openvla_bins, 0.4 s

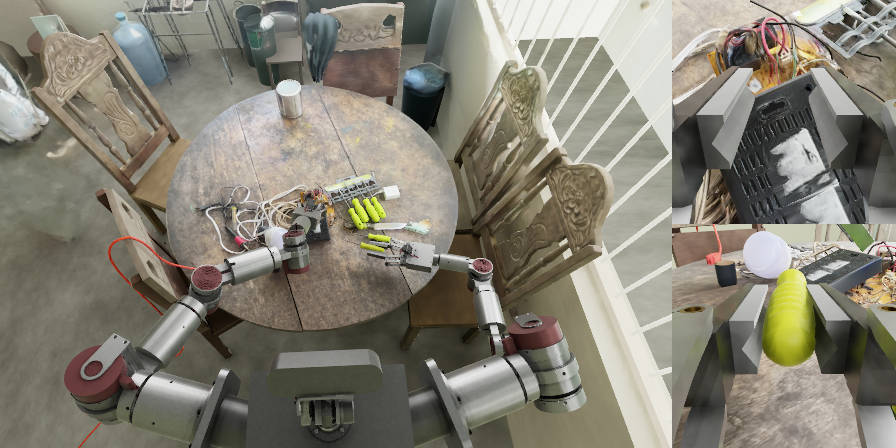R 123 84 1326, -95 -15 29, 28 -83 48, 22. L -77 -66 1412, 11 -30 95, 97 24 -4, 32. Camera 1276, -1 -51 -86

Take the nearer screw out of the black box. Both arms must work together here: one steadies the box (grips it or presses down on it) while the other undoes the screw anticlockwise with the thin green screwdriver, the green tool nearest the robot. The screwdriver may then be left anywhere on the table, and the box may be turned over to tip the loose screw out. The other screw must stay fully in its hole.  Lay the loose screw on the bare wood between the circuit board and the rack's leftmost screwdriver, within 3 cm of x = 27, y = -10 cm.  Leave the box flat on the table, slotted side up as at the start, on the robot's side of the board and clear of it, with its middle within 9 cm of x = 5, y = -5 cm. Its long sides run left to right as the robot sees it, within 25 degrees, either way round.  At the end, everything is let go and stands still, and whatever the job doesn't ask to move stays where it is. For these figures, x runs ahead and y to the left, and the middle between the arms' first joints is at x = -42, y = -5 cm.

128 128 128 128 128 128 0 128 126 130 127 129 128 74
